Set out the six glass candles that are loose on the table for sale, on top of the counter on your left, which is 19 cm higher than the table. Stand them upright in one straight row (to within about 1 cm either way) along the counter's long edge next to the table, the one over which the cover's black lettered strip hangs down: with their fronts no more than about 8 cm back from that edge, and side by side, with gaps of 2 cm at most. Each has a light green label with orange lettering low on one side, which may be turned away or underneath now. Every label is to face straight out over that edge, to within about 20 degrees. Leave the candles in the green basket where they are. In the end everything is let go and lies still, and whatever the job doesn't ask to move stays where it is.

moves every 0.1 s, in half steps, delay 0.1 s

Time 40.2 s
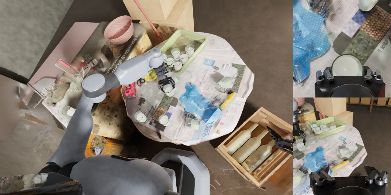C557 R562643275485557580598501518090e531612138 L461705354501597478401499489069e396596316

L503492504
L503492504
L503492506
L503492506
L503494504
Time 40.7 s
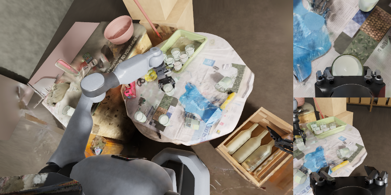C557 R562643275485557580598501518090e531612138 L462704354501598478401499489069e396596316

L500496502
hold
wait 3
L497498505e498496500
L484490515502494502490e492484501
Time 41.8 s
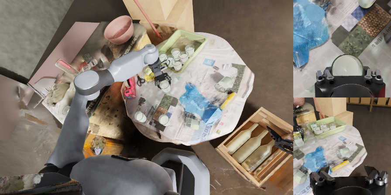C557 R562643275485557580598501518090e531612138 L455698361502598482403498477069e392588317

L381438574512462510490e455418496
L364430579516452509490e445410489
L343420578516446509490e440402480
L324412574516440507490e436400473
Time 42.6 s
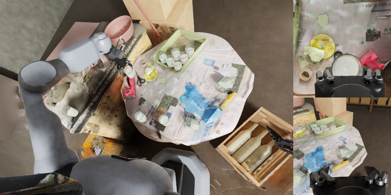C557 R562643275485557580598501518090e531612138 L395666389501600504451504413069e368552307

L269412490515416495490e424422426
L271424467513414494490e425434422
L277438444511414492490e425444420
L296456424508418488490e429456419
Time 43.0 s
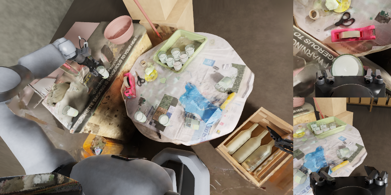C557 R562643275485557580598501518090e531612138 L350649388500599515511515402069e353537293

L315472409507420484490e433466418
L338490398503424483490e438476422
L363504392501430484490e442484427
L390514395499438482490e450490434
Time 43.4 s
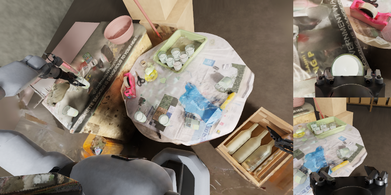C557 R562643275485557580598501518090e531612138 L315644371502598520564514424069e339531277

L415520399497446482490e457496442
L434524412495454485490e465500451
L455524427496464487490e473502462
L470518446498474490490e481502471
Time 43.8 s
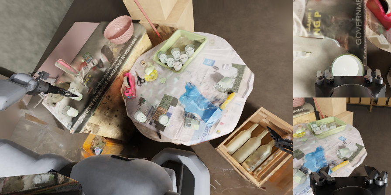C557 R562643275485557580598501518090e531612138 L299648353507598520588503453069e331530266

L482512467499484496490e489500482
L492504487500494498490e497500492
L497500496
L496500499
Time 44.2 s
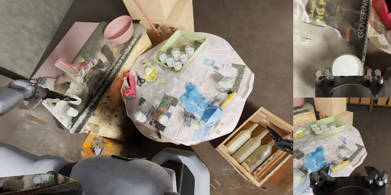C557 R562643275485557580598501518090e531612138 L296650347509598520592499461069e329530263

L494500501
L494500501
L494500501
L496500499
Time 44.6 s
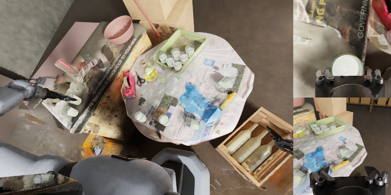C557 R562643275485557580598501518090e531612138 L296650347509598520592499461069e328530263

hold
hold
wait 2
L495528493498508502490
L492558487498514502490
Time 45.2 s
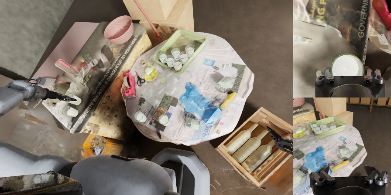C557 R562643275485557580598501518090e531612138 L295651347509598520592500460069e328531263

L496548487498508500490
L501524496
L503512504
L502510502500502500523
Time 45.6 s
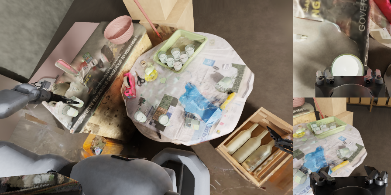C557 R562643275485557580598501518090e531612138 L294658345509598519590500456069e326534264

L502504500500502498523
L504502499500500498518
L502504498500500500506
L502504498
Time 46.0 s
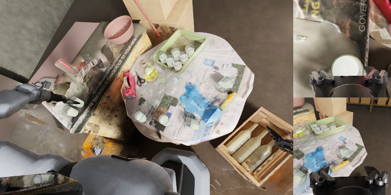C557 R562643275485557580598501518090e531612138 L294659346509598519590500456089e326534265

L504504497
L504502497
L498462490
L493422485
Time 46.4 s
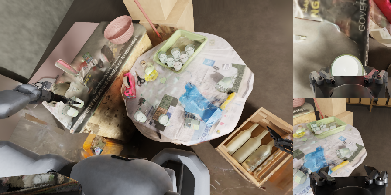C557 R562643275485557580598501518090e531612138 L294658345510598519589500455089e326534264

L488412492
L491430495
L493432495e529470493
L494422501e534468496
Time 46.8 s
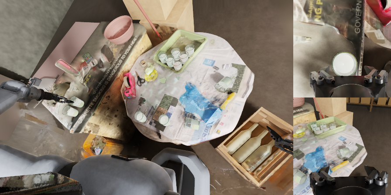C557 R562643275485557580598501518090e531612138 L294644343510598518589499455089e330527260

L492448503
L492480503
hold
hold
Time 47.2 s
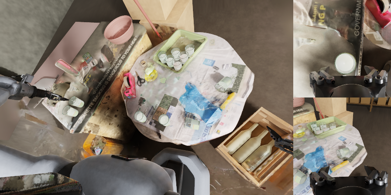C557 R562643275485557580598501518090e531612138 L293636343509598519589500455089e334524260

hold
L507506503498504502500e505498505
L535524514499516508500e520494519
L579550531500534514500e541488535
L630578536500550514500e558486553
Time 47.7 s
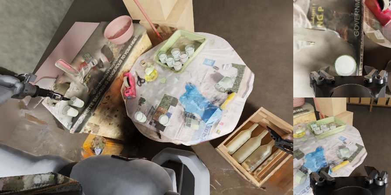C557 R562643275485557580598501518090e531612138 L297638346506598519586505449089e337523262

L677606528500562510500e573490566
L722628504499570506500e586496576
L754642468499570496500e593504581
L775646423496566487500e595516581
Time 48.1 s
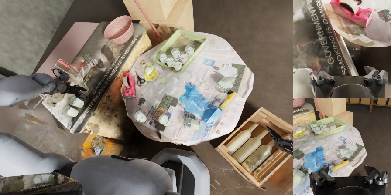C557 R562643275485557580598501518090e531612138 L334658352507598521555513417089e351521274

L666592430492538491500e557514549
L660580407491534485500e555518545
L691582387496538478500e570524553
L711586337487538474500e577532556
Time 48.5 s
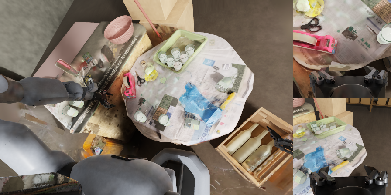C557 R562643275485557580598501518090e531612138 L375678339522596516527509404089e365524286

L653558355486526480500e558528543
L589530403490514488500e535518524
L537512457495506495500e514508510
L508504486
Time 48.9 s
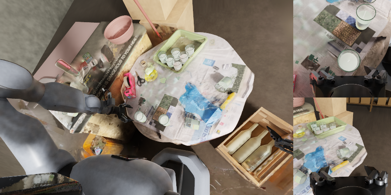C557 R562643275485557580598501518090e531612138 L402688316536593505512500401089e376529294

hold
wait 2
L512530498
L522558498
L518548497e477546532
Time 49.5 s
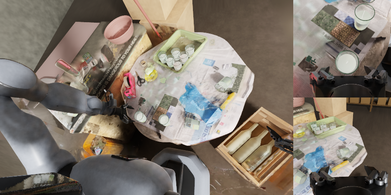C557 R562643275485557580598501518090e531612138 L404692315536593505512500401089e376531296

L516542499e468540526
L519542505
L518542499
L510532500
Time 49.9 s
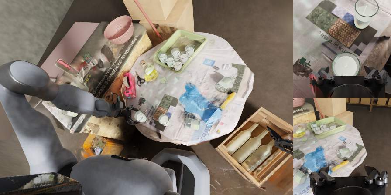C557 R562643275485557580598501518090e531612138 L407701314536593504511500401089e373540302

L509526503500500498495e484528515
L509522503500500498495e482524511
L507516505
L505506503500500500461
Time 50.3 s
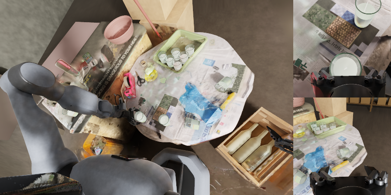C557 R562643275485557580598501518090e531612138 L409706314537593504511499401086e372545305

L501502504502500500462
L501500504502500500473
L500500500500500500480
L500500500500500500480
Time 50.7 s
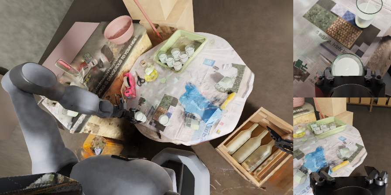C557 R562643275485557580598501518090e531612138 L409706315537593504511500401068e372546305

L500500500500500500480
L500486500
L500470500
L500476502
L499490504e488490492
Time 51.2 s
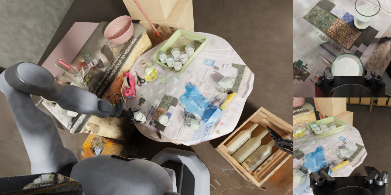C557 R562643275485557580598501518090e531612138 L409703315537593504511500401068e371544304

Le489498498
L502496502
L505496503
L505496503
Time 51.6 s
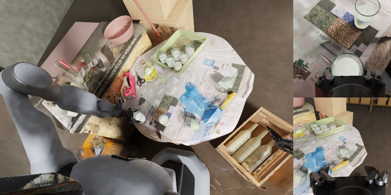C557 R562643275485557580598501518090e531612138 L408703314536593504511500401068e370543303

L503496504
hold
hold
hold
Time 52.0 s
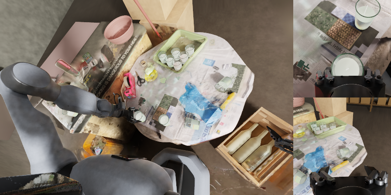C557 R562643275485557580598501518090e531612138 L409702315537593504511500401068e370542303

hold
L482494515501496504490e497490494
L433472558504486511490e486468476
L367440613510472521490e469440451
L313402649515458526490e456420424
L286366647516446524490e449414405
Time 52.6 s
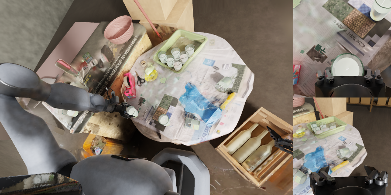C557 R562643275485557580598501518090e531612138 L391695328526596510524504403068e366535296

L282342622515438516490e444418392
L298336588513438504490e444432388
L331352554511444496490e449448397
L371382529509456494490e461466416
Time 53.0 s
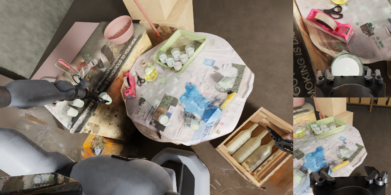C557 R562643275485557580598501518090e531612138 L351665348512596524561512421068e356520277

L423426513507472495490e474482446
L465468508506488497490e490492477
L490492502
L496498503
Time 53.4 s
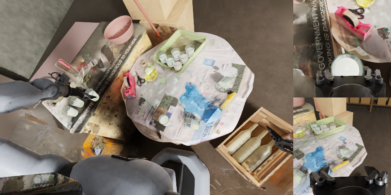C557 R562643275485557580598501518090e531612138 L337653350510595530573513433068e351516266

L496498503
L496498503
L496498503
L496498503
L496498503
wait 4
L490500510500496500490e488508502
L460498536499488496490e454526504
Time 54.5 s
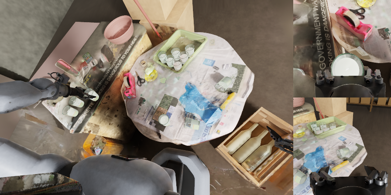C557 R562643275485557580598501518090e531612138 L336652351510595530574513434068e349517266

L423498560500476488490e413554503
L389496574503466483490e392576499
L375498565503462483490e391586493
L386502544502464486490e411578489
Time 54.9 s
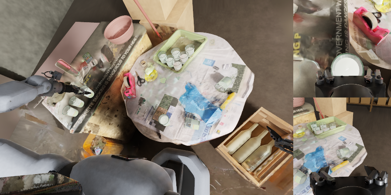C557 R562643275485557580598501518090e531612138 L320653361513594531586505448068e335527266

L422502528502474487490e444556492
L468498514503490493490e477524498
L495498507
L504500501
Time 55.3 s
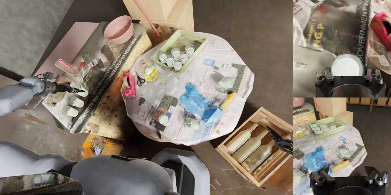C557 R562643275485557580598501518090e531612138 L306653365514593534592500461068e324537265

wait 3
L499516496
L494534489498498500490
L496536489
L501528492
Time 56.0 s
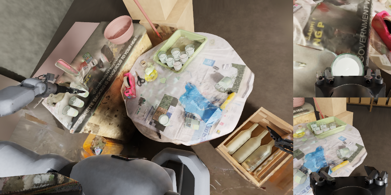C557 R562643275485557580598501518090e531612138 L305656364514593534593500462068e323538265

L502512500500500500523e508498511
L502506500500500500523e510494510
L499504496498500500519
L499506492498500500506
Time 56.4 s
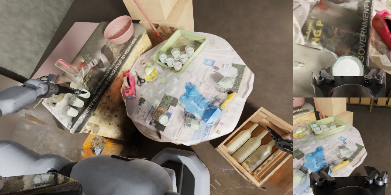C557 R562643275485557580598501518090e531612138 L306658365514593534593500462087e324538267

L497506492
L497504494
hold
L495460483
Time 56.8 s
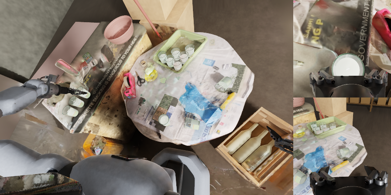C557 R562643275485557580598501518090e531612138 L305659364514593534593500462089e324537266

L489420470
L486398478
L491408485
L497448492e525470492
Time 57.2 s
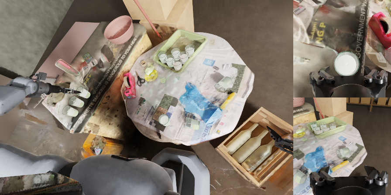C557 R562643275485557580598501518090e531612138 L304644360514593533592500462089e327531261

L496482499e517486503
L495502497
L498502498
L500500500
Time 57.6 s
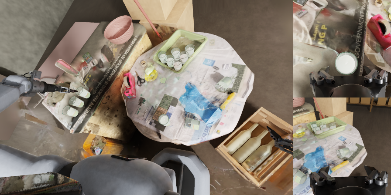C557 R562643275485557580598501518090e531612138 L303640359514593533593500462089e330527260

hold
L511502504500504502500e505498505
L544510517499514506500e517492517
L593522534498528513500e536488534
L650540543499542518500e553484550
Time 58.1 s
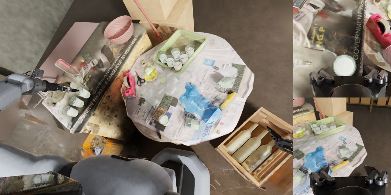C557 R562643275485557580598501518090e531612138 L308641362512594533590504456089e333527263

L700562538500554520500e570484563
L746588516495566517500e585492577
L783612481492574514500e594502587
L684578474495546505500e558506555
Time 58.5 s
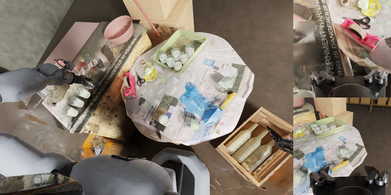C557 R562643275485557580598501518090e531612138 L350653369510595529564516425089e347524275

L694588439492548501500e562512554
L745610404494564501500e585524570
L703586406489550496500e566520551
L679582375487544494500e561526546
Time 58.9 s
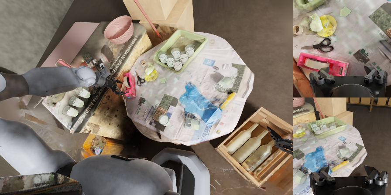C557 R562643275485557580598501518090e531612138 L394671357518596520531514406089e362527288

L711588337490556490500e577536556
L663566354486542488500e558528541
L622550353486534490500e548530532
L634544340489538486500e555536535
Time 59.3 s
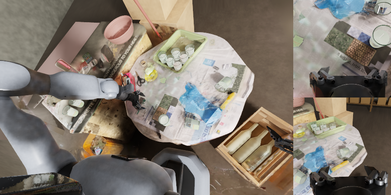C557 R562643275485557580598501518090e531612138 L427685331528596507503507400089e375533297

L634540314483540485500e557538535
L573520382488522490500e532524521
L530506452495508495500e512510508
L506502489
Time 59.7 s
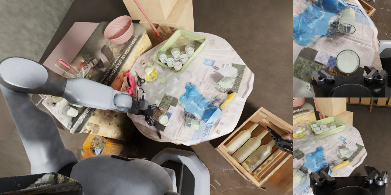C557 R562643275485557580598501518090e531612138 L447691305536593494483500401089e383538302

hold
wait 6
L508524497
L515548495500502502500
L517556495e490568538
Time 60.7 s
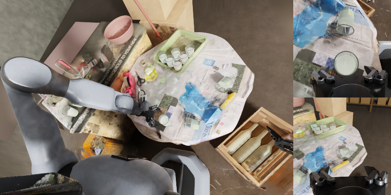C557 R562643275485557580598501518090e531612138 L449694303536593493482500402089e383541304

L518546501e470568536
L516536501
L511520502
L505516503502500500495e478532512
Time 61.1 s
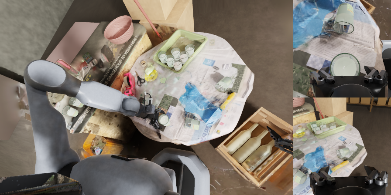C557 R562643275485557580598501518090e531612138 L452703302536593493481499402089e382552310

L507518505502500500495e472538513
L506516501
L505506503500498500461
L499502506500500500462
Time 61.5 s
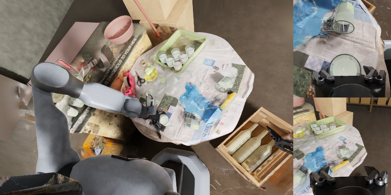C557 R562643275485557580598501518090e531612138 L453706302536593493481500402080e379557312

L499500504500500500473
L495498505500500502479e492506501
L497496505500500502479
L501496506500498500479
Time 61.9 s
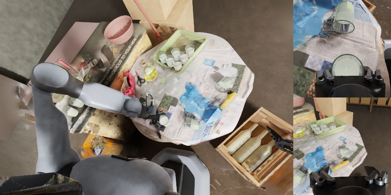C557 R562643275485557580598501518090e531612138 L453706302535593493481500402069e378557311

L503482504
L501468504
L501474506
L501488506e485496497
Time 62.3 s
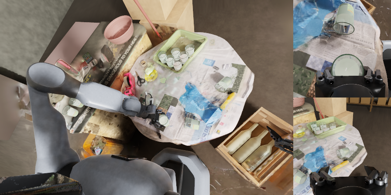C557 R562643275485557580598501518090e531612138 L453702302535593493482500402069e377556311

L498496502e488502500
hold
hold
hold
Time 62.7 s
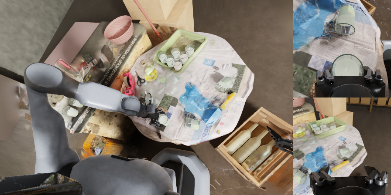C557 R562643275485557580598501518090e531612138 L453701303536593493482500402069e375555310

hold
L500496512e494500499
L501488542504498497490e481498497
L498476592507496495490e462496492
L488462638511492494490e445494487
L470446678513486496490e430494482
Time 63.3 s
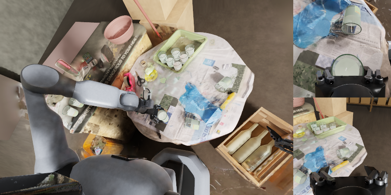C557 R562643275485557580598501518090e531612138 L452699312537593494482501402069e370555309

L443428705514482498490e416496474
L407412723516478497490e407498468
L366398729516472499490e401502458
L321390720513466502490e398508453
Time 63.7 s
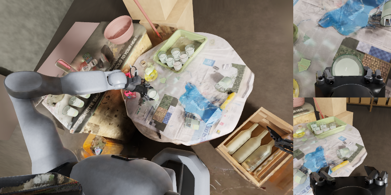C557 R562643275485557580598501518090e531612138 L437685350538592505493509401070e353555304

L285384696511462502490e401514446
L252384663507458503490e404516440
L230390618502454502490e410522437
L227402576500452498490e418526435
